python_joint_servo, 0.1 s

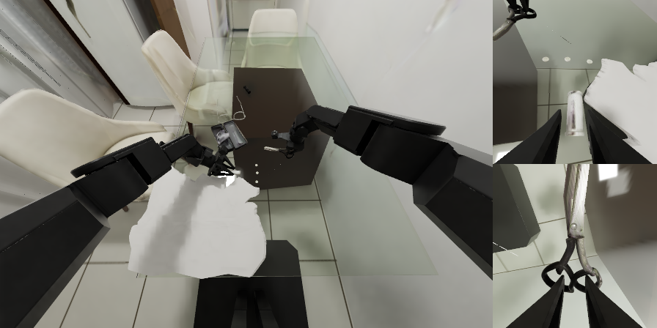R joints -58 14 81 -30 -34 52 43, 641 -181 18, 1 1 -100, 98 -20 0, 25. L joints 45 -19 -65 37 -2 -67 31, 531 90 20, -16 -83 -54, -98 9 16, 31. Torso joints 20. Base. Camera 220 25 609, 51 0 -86, 1 -100 0
right.servo_j([-1.010, 0.250, 1.420, -0.522, -0.590, 0.899, 0.746])
right.gripper.move(0.025)
left.servo_j([0.777, -0.340, -1.139, 0.651, -0.042, -1.171, 0.534])
left.gripper.move(0.031)
torso.move(0.020)
base.move(0.000, 0.000, 0.000)

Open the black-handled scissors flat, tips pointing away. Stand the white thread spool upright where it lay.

right.servo_j([-1.009, 0.247, 1.422, -0.514, -0.588, 0.899, 0.744])
right.gripper.move(0.023)
left.gripper.move(0.030)
